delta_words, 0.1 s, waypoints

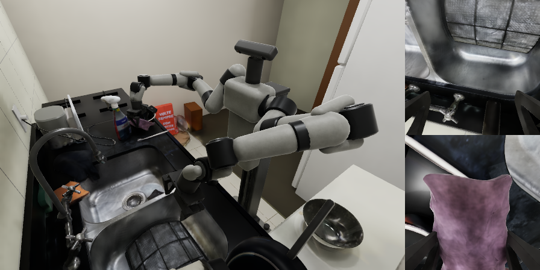R -336 551 925, 1 100 -3, -38 -2 -93, 65. L -79 493 361, -40 91 -1, 54 23 -81, 89. Base. Camera 843, 0 56 83, 100 0 0

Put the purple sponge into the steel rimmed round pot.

R left 17 up 4 away 54 cw 2 tipleft 1 close 6 L up 1 away 1 tipaway 0 open 1
